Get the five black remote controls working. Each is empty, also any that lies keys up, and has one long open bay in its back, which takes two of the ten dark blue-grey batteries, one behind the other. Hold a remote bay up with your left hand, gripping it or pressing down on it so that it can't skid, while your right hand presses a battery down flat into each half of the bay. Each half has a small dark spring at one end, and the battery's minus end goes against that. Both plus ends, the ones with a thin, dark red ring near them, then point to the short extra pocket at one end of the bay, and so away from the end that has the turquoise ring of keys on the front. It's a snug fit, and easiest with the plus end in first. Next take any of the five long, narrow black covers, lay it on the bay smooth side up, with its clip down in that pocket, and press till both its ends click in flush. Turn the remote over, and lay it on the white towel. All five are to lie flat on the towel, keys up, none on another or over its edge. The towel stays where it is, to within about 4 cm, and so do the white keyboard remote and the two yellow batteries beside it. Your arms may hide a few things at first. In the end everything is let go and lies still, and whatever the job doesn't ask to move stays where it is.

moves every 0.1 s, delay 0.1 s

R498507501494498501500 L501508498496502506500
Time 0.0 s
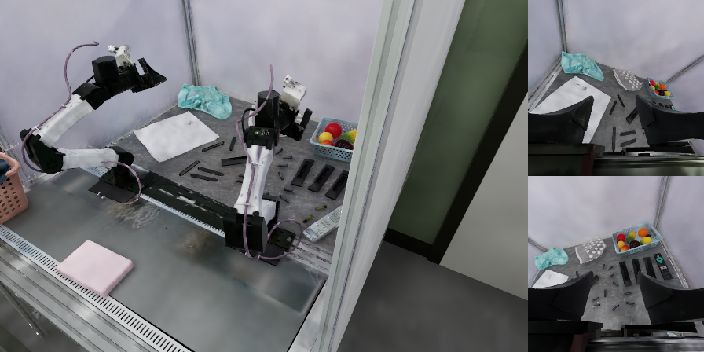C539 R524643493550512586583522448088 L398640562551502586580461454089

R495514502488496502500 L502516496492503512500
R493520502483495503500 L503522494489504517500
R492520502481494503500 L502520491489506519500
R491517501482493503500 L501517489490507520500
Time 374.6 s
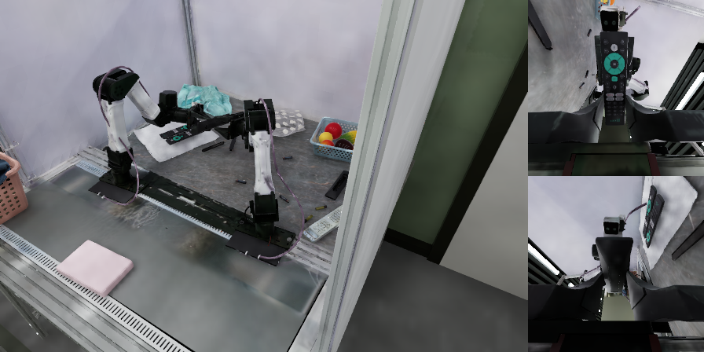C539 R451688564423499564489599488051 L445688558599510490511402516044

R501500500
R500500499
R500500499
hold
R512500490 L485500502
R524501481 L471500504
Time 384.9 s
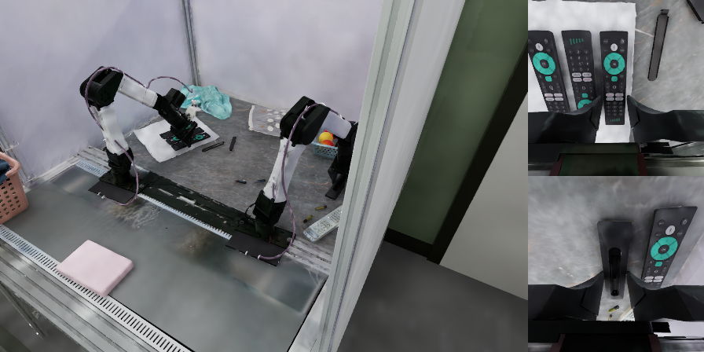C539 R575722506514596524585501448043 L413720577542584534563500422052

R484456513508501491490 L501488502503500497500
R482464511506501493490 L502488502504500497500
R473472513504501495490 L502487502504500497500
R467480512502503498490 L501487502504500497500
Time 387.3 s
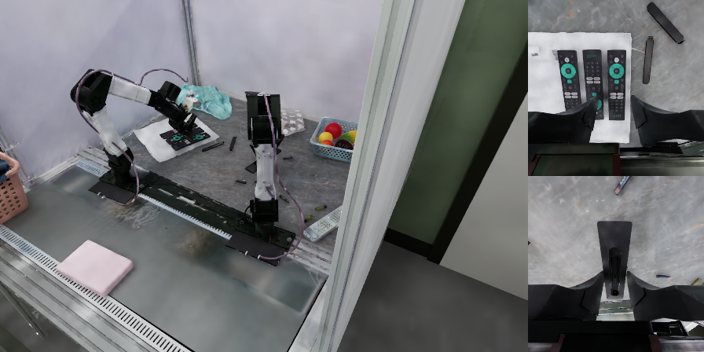C539 R500707525516596524580501439043 L415709579549576543563503422069

R461499515501507499490 L501489498503499497500
R460500515501507498490 L502489497503499496500
R460501515501507498490 L503489496503499496500
R460501515501507498490 L503490496503499496500
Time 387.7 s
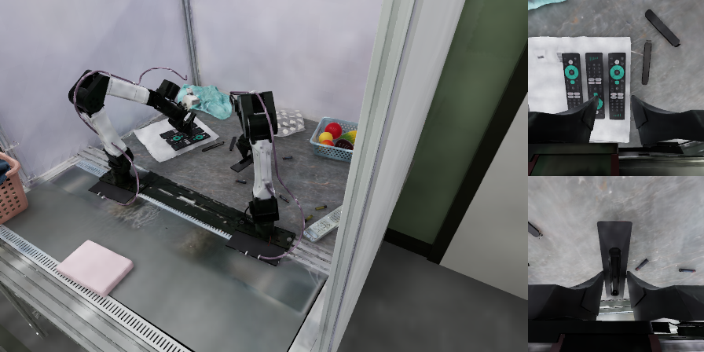C539 R486709528515596522577502437043 L415706579550574545563504422070

R460501515501506498490 L503492495503498496500
R461501515501506498490 L502493495502498496500
R460502514500506498490 L501494494502497496500
R462503513500506498490 L500496493501497496500
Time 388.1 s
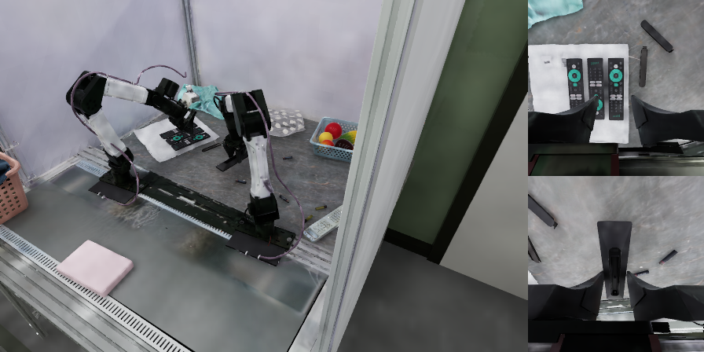C539 R471711532515597521575503434043 L417703579553571547563505422070

R475501509500505498490 L499499493500498497500
R486507506501504497490 L500501490500497496500
R494511505501503497490 L501503488500497496500
R496514506501502497490 L502503486500497496500
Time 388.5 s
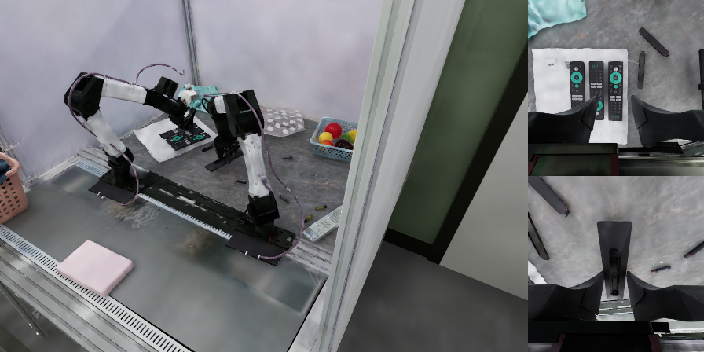C539 R462714534515597520573503432043 L417701579554568549564505423070

R497513504501501497490 L501502489500497496500
R498513504501500497490 L501501490500496495500
R500511503502500497490 L501503490500496495500
R501512502501500497490 L501503489499496495500
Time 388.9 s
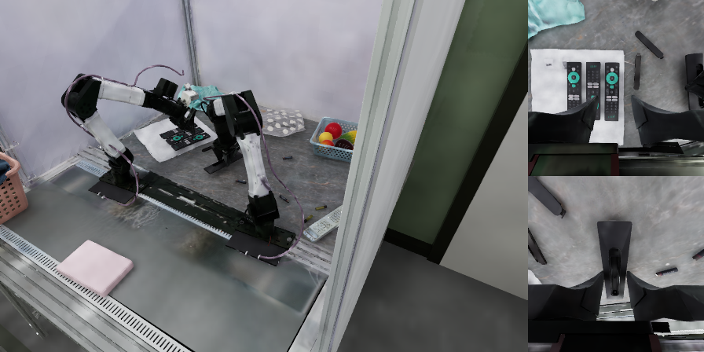C539 R461718535515597519572503430043 L419700577556566551565504424070

R502513501501500496490 L501502490500496496500
R502512501501500496490 L501502490500496496500
R502511501501499496490 L502502489500496495500
R502510502501499496490 L502502488500496495500
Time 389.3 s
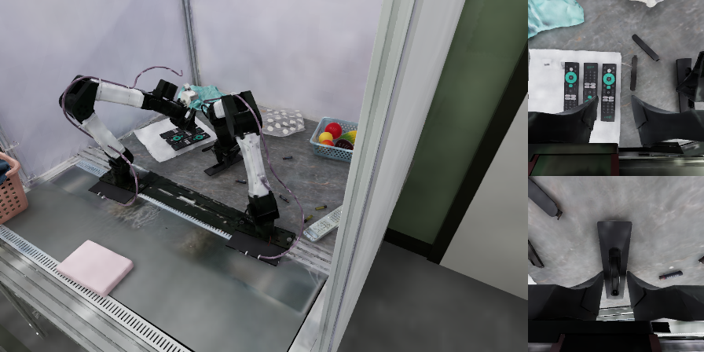C539 R461721535515597519571503430043 L420700575557564552566502425070

R502509502501499496490 L501502491500496495500
R502507501500499496490 L499503493500496496500
R503505500500499496490 L497504496499497498500
R503504500500499496490 L496506496499497499500
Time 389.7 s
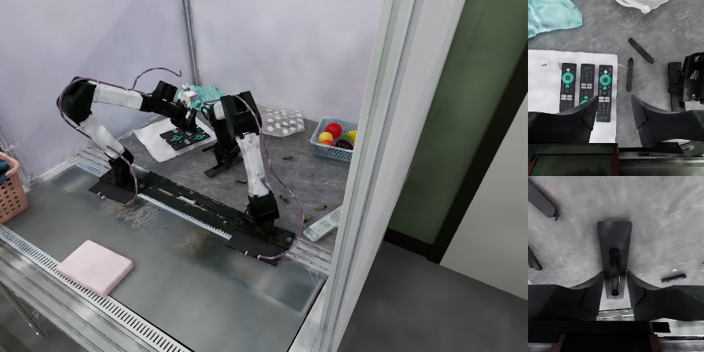C539 R461722535515597520571503430043 L422699573559561553567501425070

R503503500500499496490 L497506495
R503503500500499496490 L497506495
R503502500500499497490 L497505496
R502501500 L498503498
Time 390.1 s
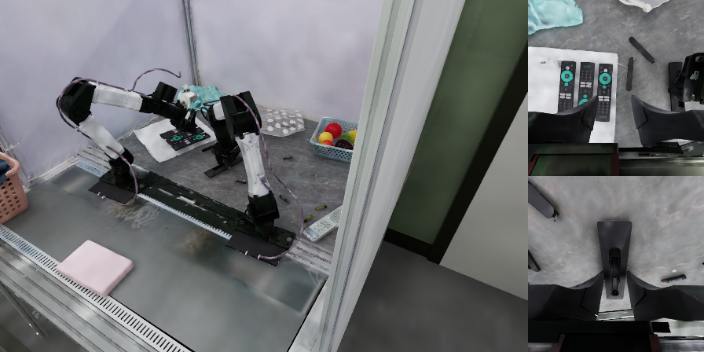C539 R461723535516597520572502430043 L421700572558561554568500427070

R502501500
hold
hold
hold
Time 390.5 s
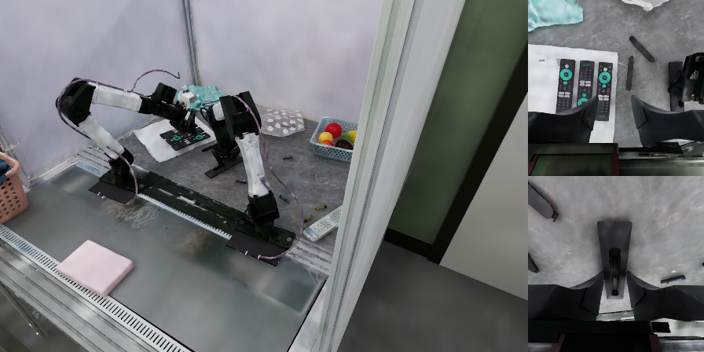C539 R461723535517596520572502430043 L421700572558561554569499427070

R501500500500500500515
R501500500500500500515
R501500500500500500514
hold
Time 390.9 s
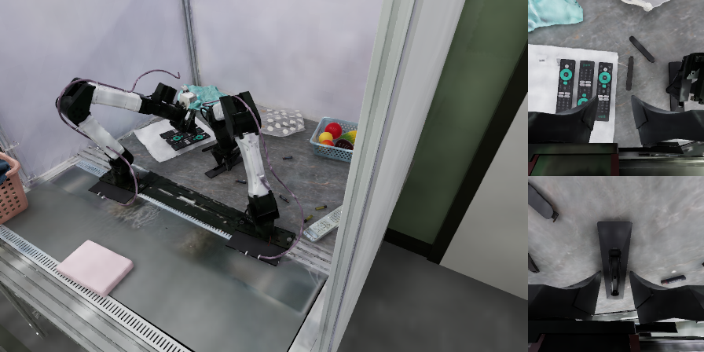C539 R461723535517596520572502430056 L421700572558561554569499427070

hold
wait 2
R499491501502500501500 L504501490501500499500
R498482503505500502500 L508502481501500497500
R498473505507500503500 L511503472502500496500
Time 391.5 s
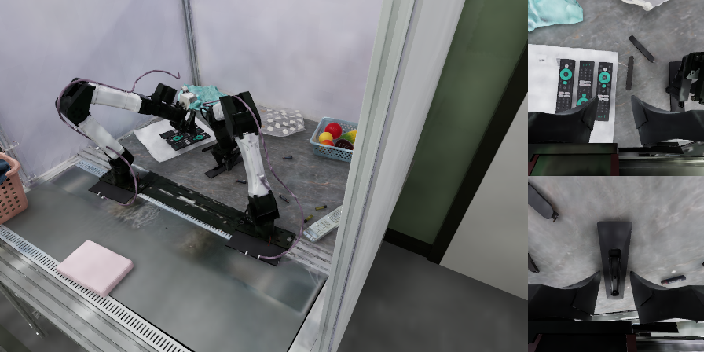C539 R461723535517596520572502430057 L421701571558561554569500427070

R497464507509500504500 L513501472503499496500
R498459505512497505500 L512501475504497495500
R500457502513494505500 L512501477504496495500
R503464498511487504500 L510502477503495495500
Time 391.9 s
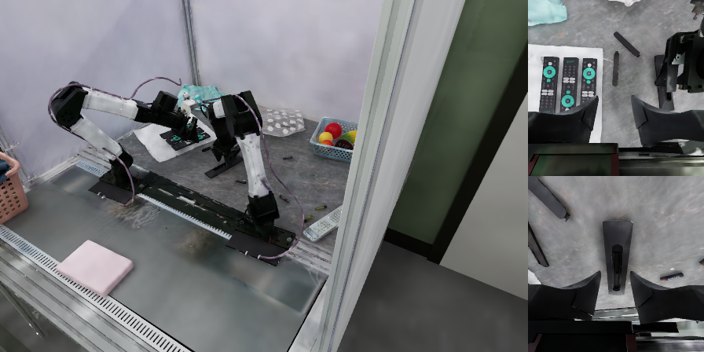C539 R461718536515596525572506431057 L426702560562557553565499424070

R503472498510481503500 L511501478503495495500
R503480497509475502500 L511501478504494495500
R503484495508473502500 L511502478504494495500
R503484494509471503500 L510503478504493495500
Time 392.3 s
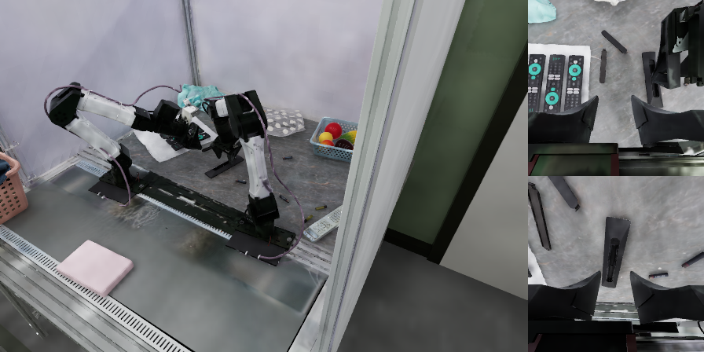C539 R463713534511594531581509442057 L429703551564554554565499424070

R502481496510471503500 L509502480504493495500
R501481497510470504500 L509503481504493495500
R500481498510470504500 L509507480504493496500
R501483497510469504500 L509510480504493496500
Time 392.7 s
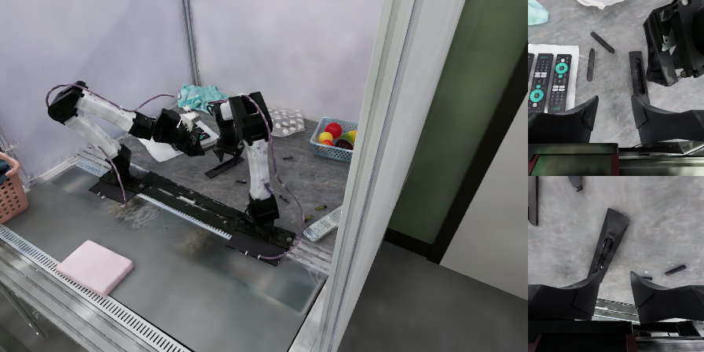C539 R466713529504593535593509465057 L433704542567549556564499424070

R501485496510469504500 L509510479504493497500
R500485496510469504500 L509509481504492496500
R499485497510469505500 L509508481504492495500
R499486496510469505473 L510508482504492495500
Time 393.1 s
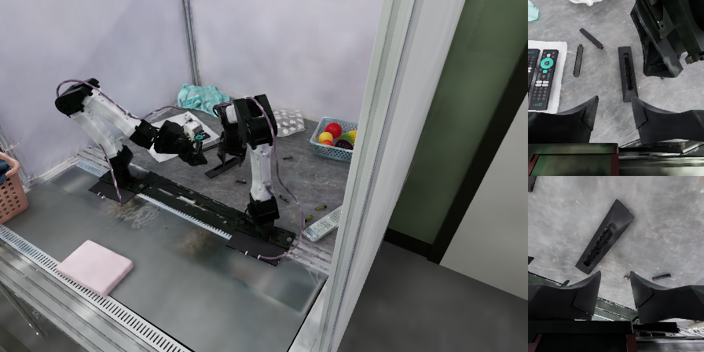C539 R470712525493592538599510494057 L437708531568545557565499424070

R499487496510469504473 L511508482505493494500
R499488495510468504480 L511508485505493495500
R498489496511468504500 L512506488504493494500
R498490495511468505500 L512506496503494495500
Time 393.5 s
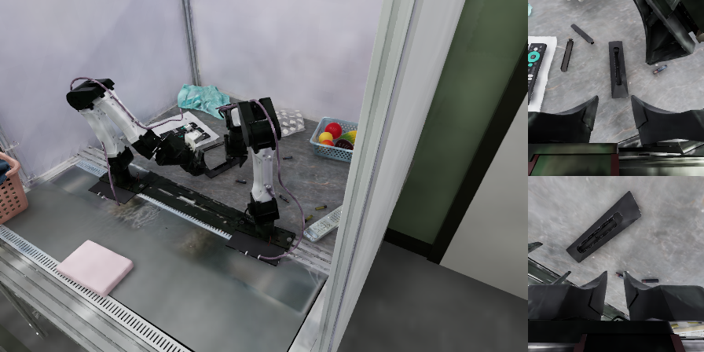C539 R473711522483591537597510521030 L440712524569541560565501424070

R498491495511468505500 L513505502502494495500
R498491495510468505500 L513505505502495496500
R498492496511468505500 L512507506502496497500
R497493495510468505500 L510507507502496498500
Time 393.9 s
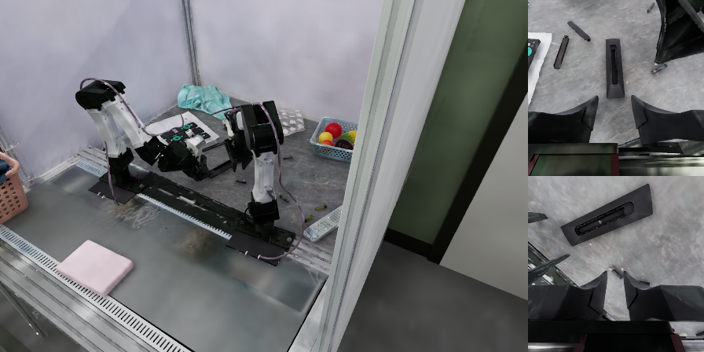C539 R476712518474590535590509543030 L442715522568539561567500426070

R497494494510467505500 L509507507502497498500
R497494494510467505500 L506507508502497499500
R498495492510467505500 L504508508502497500500
R498496490509469505500 L502509508502498501500
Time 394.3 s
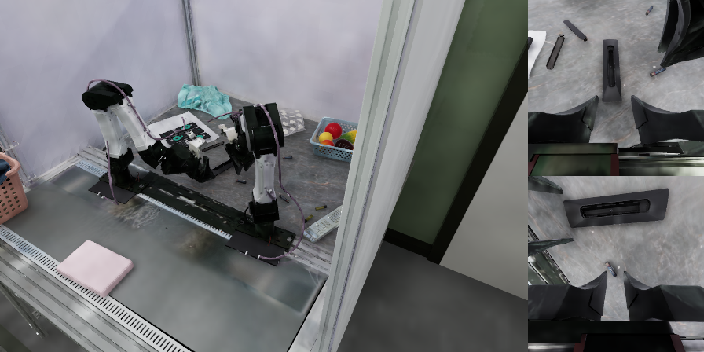C539 R479714516465589529572506569030 L445718522569537562568497426070

R496495489508472505500 L499509507503498503500
R495494491507475506500 L498509507503498503500
R494494491506477506500 L497510506503499504500
R495495491505479506500 L496511506503499504500
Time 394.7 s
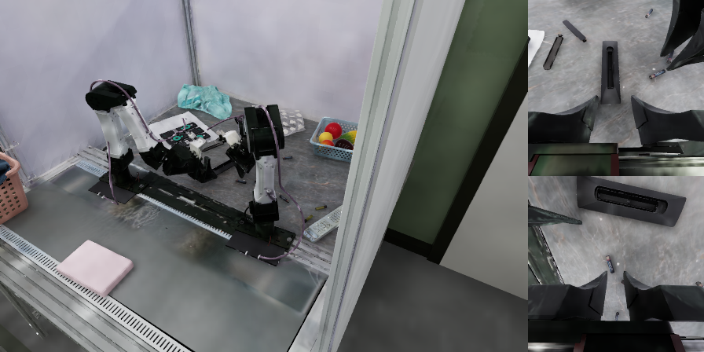C539 R480715514459588524554503584030 L446718523570536562568495427070

R495496490505479506500 L495511506503499505500
R494496491504482506500 L495510506503498505500
R493494493503487506500 L496509506503498505500
R491493495503492506500 L496509506503498505500
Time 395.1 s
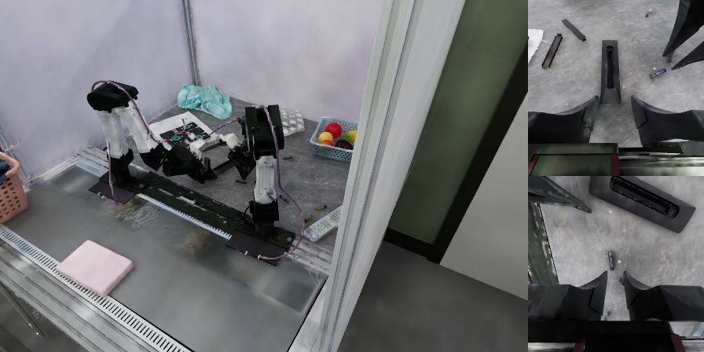C539 R482716512456588519541501591030 L446719523570536562568495427070

R491493496502495507500 L496508506503498504500
R491493497502497507500 L497507506503498504500
R491492498502497507500 L497505505502498503500
R492493498502498506500 L498502505502499502500
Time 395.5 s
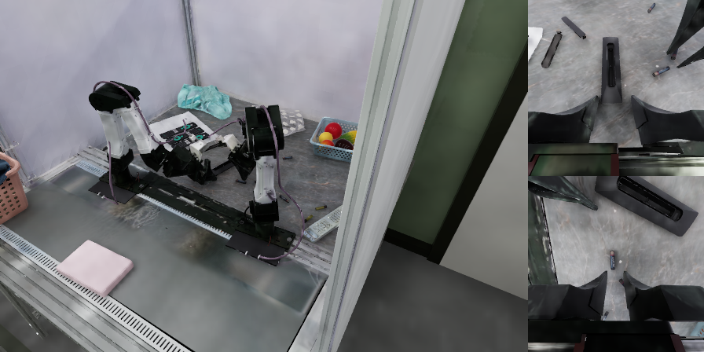C539 R482716512454587518536500593030 L445721523569537563568497427070

R493494499501499505500 L499500503
R496497499500499503500 L499500502
R498500500
hold
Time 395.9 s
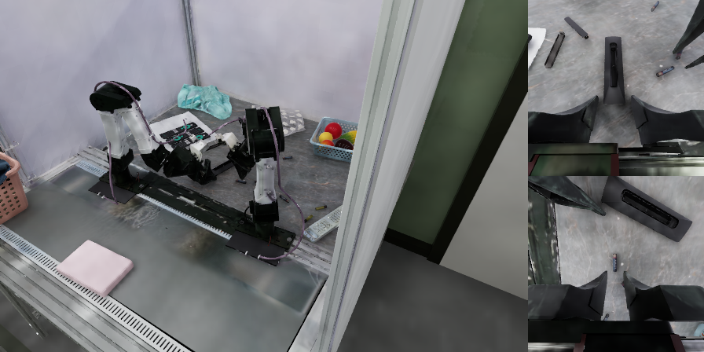C539 R480714511450584518534500594030 L445721524568537564569499427070

hold
hold
R501509500 L500500499500500500460
R501515500 L500500499500500500460
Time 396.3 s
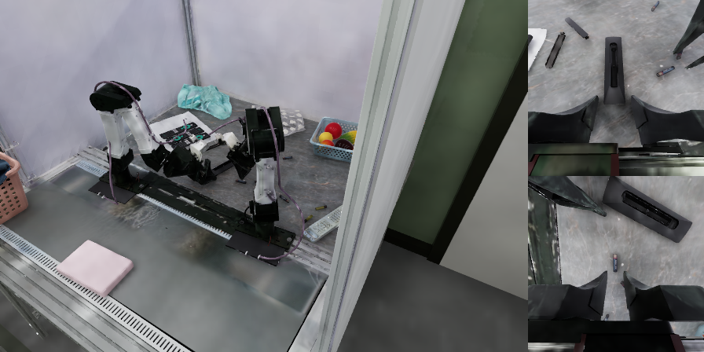C539 R479714511449584518534501594030 L445721524568537564569499428070

R501520500 L500500500500500500460
R501519502 L501500499500500500460
R501515505 L500500499500500500460
R501512507 L500500499500500500460
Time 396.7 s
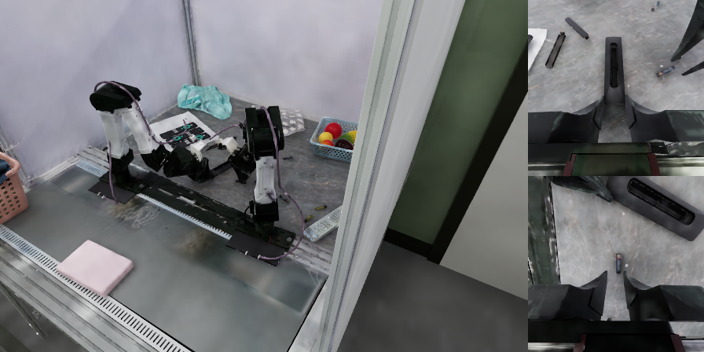C539 R480718509449585516534503594030 L445721524568537564569500428044

R501511507
R500510506
R500510505
R500511505
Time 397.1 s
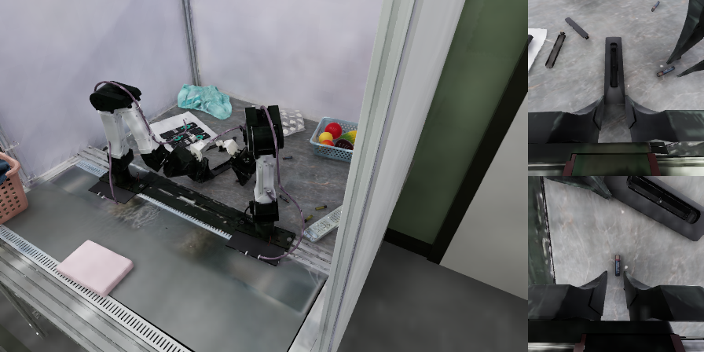C539 R480721510449585516534502594030 L445721524568537564569500428044

R500510505
R500508504
R500505505
R500504504
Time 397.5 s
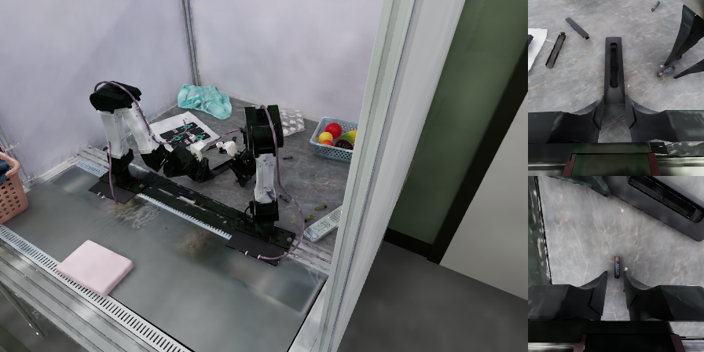C539 R480723510449584517534502594030 L445721524567536564569500428044

R500504503
R500504503
R500504502
R501503501
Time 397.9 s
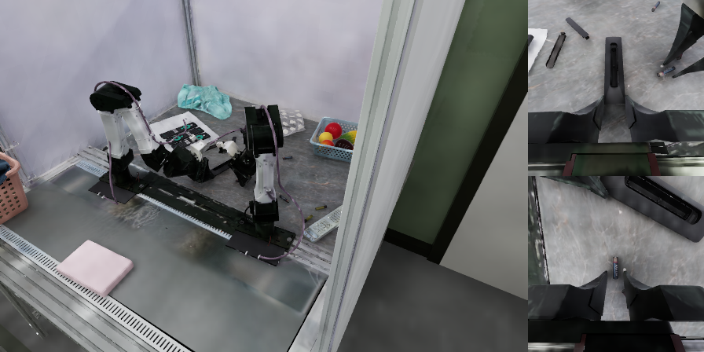C539 R480723511449584518534501594030 L445721525567536564569500428044

R501503499
R501503498
R501503498
R501503498
R501503498
R501503498
R501503498
R502503498499500499469
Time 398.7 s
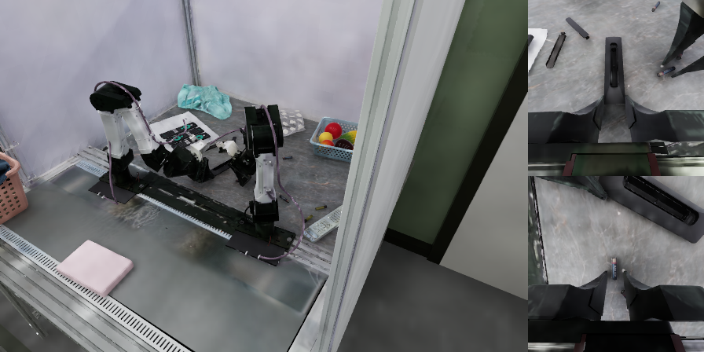C539 R480723511449584519534500594030 L445721525567536564569500428044

R502503498499500499469
R502503497498500499480
R502503496498500499491
R502503496498500499491
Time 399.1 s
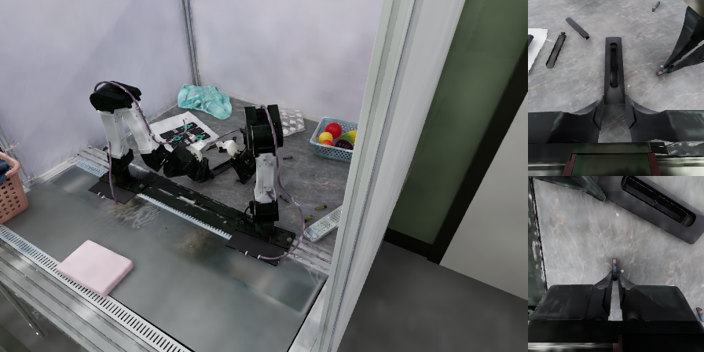C539 R479723512448583519534499594009 L445721525567536564569500428044

R502503496498500499491
R501487502505500500491
R501470507512500501491
R502464510511507501491
R503460513509514501491
R505464514503522502491
R506469513498526502491
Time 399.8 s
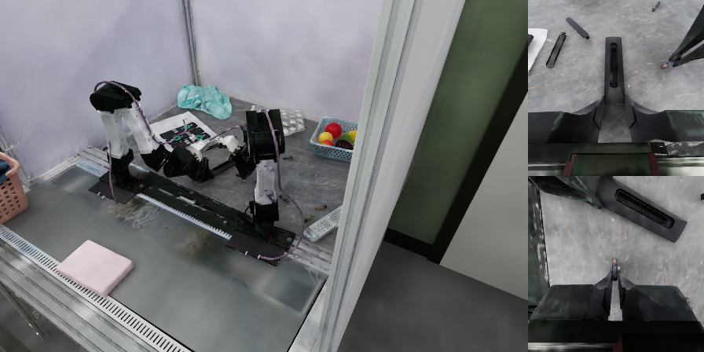C539 R480717513449582527539493592009 L445721525567536564569500428044

R506469515497529503491
R504465519498530503491
R502465519499531503491
R500466519499531503491
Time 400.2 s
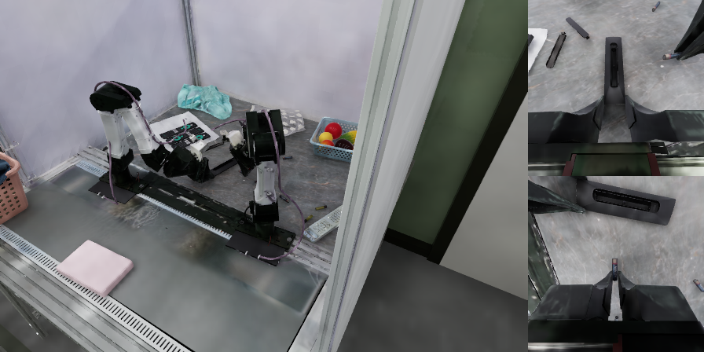C539 R482714514456584533560500580009 L445721525567536564569500428044

R496469519499531503491
R495471519499531503491
R492475521499531503491
R491479521498531503491
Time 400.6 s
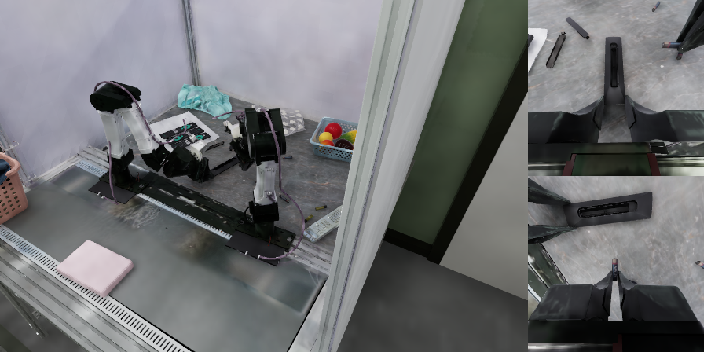C539 R481710517465585539579504562009 L445721525567536564569500428044

R489483522498532503491
R488483522498532503491
R487483524499532503491
R487482524499533503491
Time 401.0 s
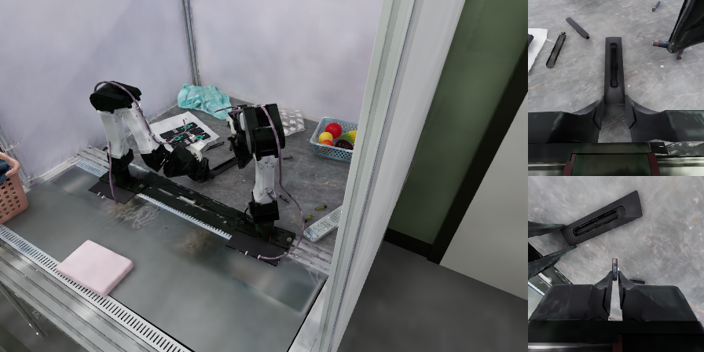C539 R478710520475588540592508539009 L445721525567536564569500428044

R487482524500533503491
R487482523499533503491
R487482523500533503491
R487482523499533503491
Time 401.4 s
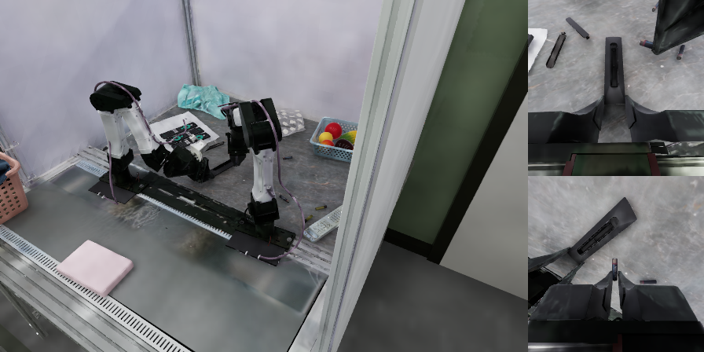C539 R473710524484590540599511513009 L445721525567536564569500428044

R488483521499532503491
R488483521499532502491
R488484520499532502491
R488484519499532502491
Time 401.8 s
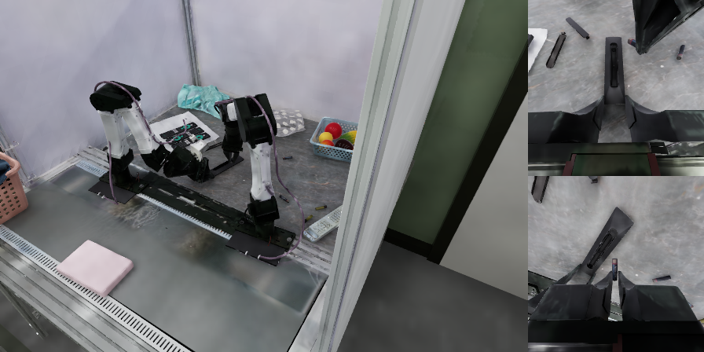C539 R470710528493592538599513489009 L445721525567536564569500428044

R488484518499532502491
R489484517499532502491
R490485516499532501491
R490486514498532501491
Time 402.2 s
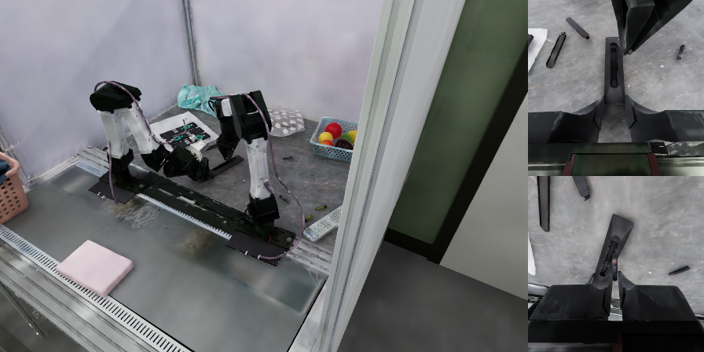C539 R464711533502594533590513459009 L445721525567536564569500428044

R492492512497528499491
R494496510497522498491
R497496507498516497491
R500495504499511497491
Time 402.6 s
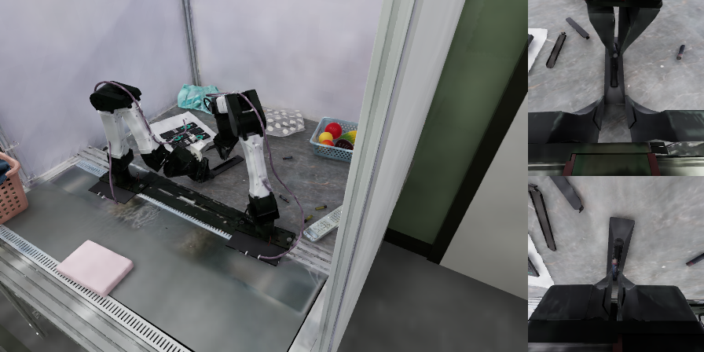C539 R461712536507596526579510440009 L445721525567536564569500428044

R501492504501507497491
R501491505502504497491
R500492506502503496491
R500493506502502496491
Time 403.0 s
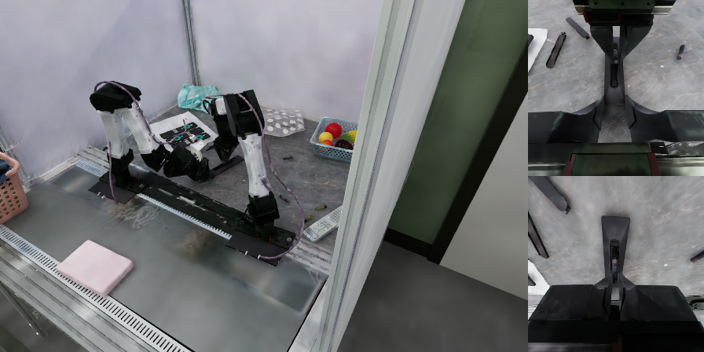C539 R461716535511597520575505434009 L445721525567536564569500428044

R500493506502502496491
R500491506503502497491
R501488506504502497491
R501487507504502497491
